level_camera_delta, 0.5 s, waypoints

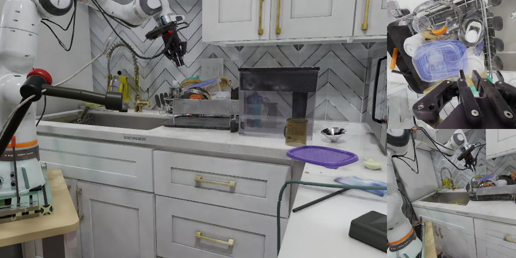R -63 -25 1466, 33 94 3, -81 28 51, 20. Camera 252, 0 19 98, 100 0 0

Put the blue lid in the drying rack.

R502500501500500500499
